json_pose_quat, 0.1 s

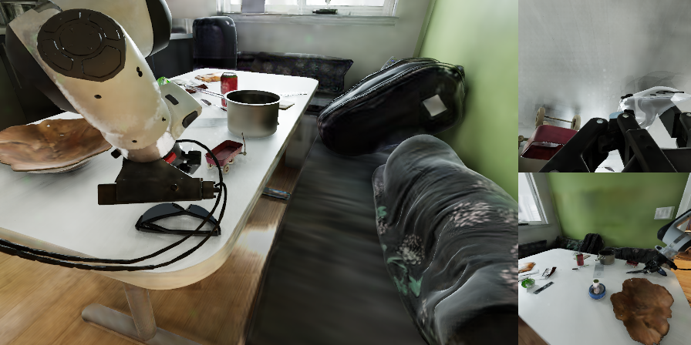R 533 -66 19, 45 45 -77, -72 70 -1, 32. Camera 280 -503 309, 67 55 -50, 65 -76 4
{"arm": {"position": [0.533, -0.066, 0.019], "rotation": [0.314, -0.367, 0.866, 0.128], "gripper": 0.032}}

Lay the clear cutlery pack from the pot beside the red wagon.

{"arm": {"position": [0.532, -0.064, 0.021], "rotation": [0.315, -0.366, 0.866, 0.130], "gripper": 0.000}}
